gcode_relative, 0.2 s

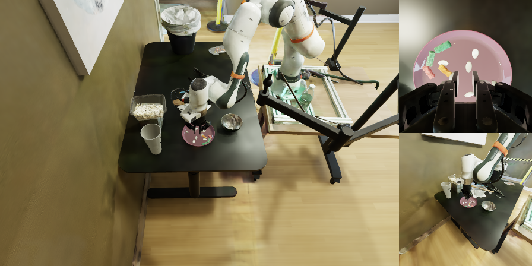R 511 338 64, 2 -3 -100, 100 0 2, 24. Camera 464 1075 1037, 3 -60 -80, -100 -5 0

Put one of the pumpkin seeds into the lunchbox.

G91 G1 X2.2 Y0.3 Z-8.7 A-0.3 B0.4 C0.0 S24.9
